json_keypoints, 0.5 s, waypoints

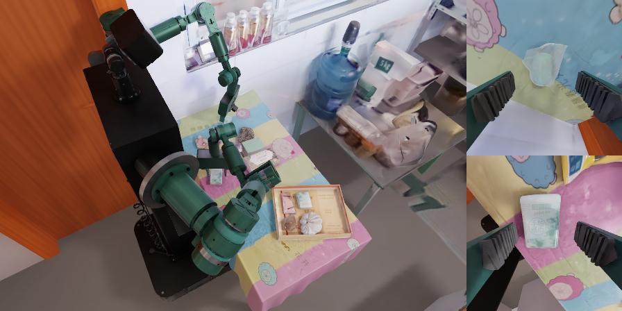R 204 47 52, 3 5 -100, 88 -47 1, 71. L 398 348 61, -12 14 -98, -77 -64 0, 75. Camera -75 -649 1230, 27 52 -81, 89 -46 0
{"right": {"points": [199.6, 40.9, 171.5, 163.5, 68.2, 51.3, 243.9, 24.9, 52.1]}, "left": {"points": [412.5, 330.5, 178.5, 361.2, 317.3, 60.8, 434.7, 378.1, 60.6]}}

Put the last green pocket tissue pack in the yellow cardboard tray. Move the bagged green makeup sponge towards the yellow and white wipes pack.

{"right": {"points": [199.9, 43.2, 141.3, 163.4, 70.9, 21.3, 244.2, 27.4, 21.8]}, "left": {"points": [408.0, 335.7, 140.6, 356.8, 322.6, 22.7, 430.8, 383.5, 22.7]}}
